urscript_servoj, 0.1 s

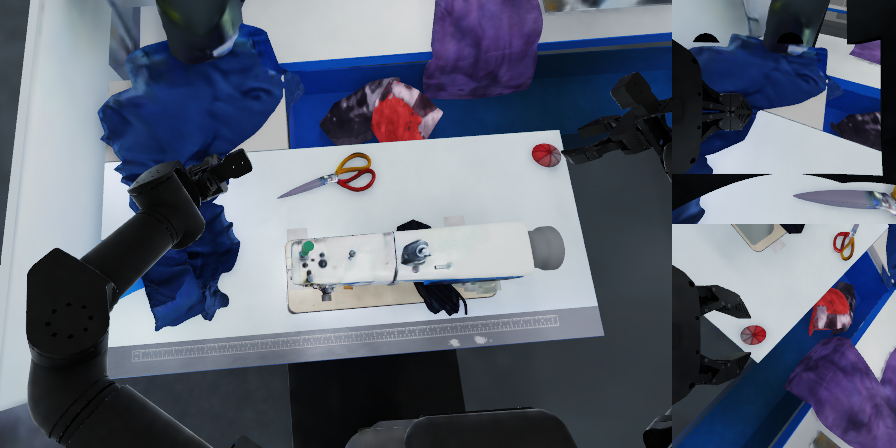R joints -70 -62 70 -65 -27 41 62, 569 -484 103, 24 24 -94, 70 -71 0, 69. L joints 74 129 42 -84 49 28 -6, 615 379 36, 58 7 -81, -76 -31 -57, 0. Camera 240 121 948, 21 -3 -98, -8 -100 1
servoj([-1.2191, -1.0829, 1.2168, -1.1299, -0.4643, 0.7186, 1.0907]) # right
rq_move(92) # right
servoj([1.3002, 2.2536, 0.7362, -1.4738, 0.8550, 0.4819, -0.1003]) # left
rq_move(255) # left

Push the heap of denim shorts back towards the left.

rq_move(89) # right
servoj([1.2997, 2.2539, 0.7400, -1.4738, 0.8535, 0.4811, -0.0883]) # left
